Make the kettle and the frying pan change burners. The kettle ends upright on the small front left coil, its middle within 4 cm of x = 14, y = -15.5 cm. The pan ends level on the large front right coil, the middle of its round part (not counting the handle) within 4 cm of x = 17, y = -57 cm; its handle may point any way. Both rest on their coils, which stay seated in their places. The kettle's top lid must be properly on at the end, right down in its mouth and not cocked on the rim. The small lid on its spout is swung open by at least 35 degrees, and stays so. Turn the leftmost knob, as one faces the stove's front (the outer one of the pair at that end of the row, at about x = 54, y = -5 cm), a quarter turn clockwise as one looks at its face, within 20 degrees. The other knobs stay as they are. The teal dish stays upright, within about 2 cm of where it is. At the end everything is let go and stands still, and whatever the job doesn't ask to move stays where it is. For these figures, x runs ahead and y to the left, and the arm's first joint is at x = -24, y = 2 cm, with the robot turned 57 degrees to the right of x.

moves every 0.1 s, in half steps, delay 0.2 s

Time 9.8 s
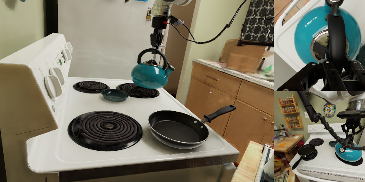C519 R526529490499600500460499408025e618459413

R498508499
R498506499
R500506500
R500504500
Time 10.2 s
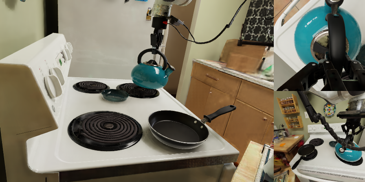C519 R526529490499600499460499409025e618459413

hold
hold
hold
hold
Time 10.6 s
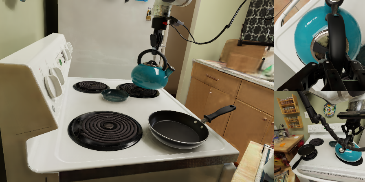C519 R526530490499600499460499409025e618459413

R491492478
R482482455
R472476429
R469470409
R471466399
R486472420
R491478422
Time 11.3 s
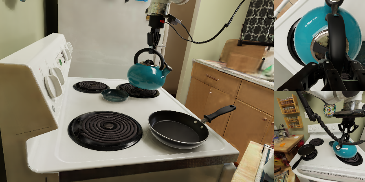C519 R520528482498600498461498408025e618459411

R493482423
R489486417502502496490
R494488430
R491490427
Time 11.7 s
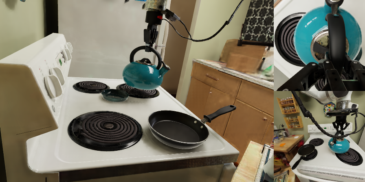C519 R516525470497600498461497408025e619457407

R490492424504502495490
R487492416504502495490
R493494432506502496490
R491494431506502496490
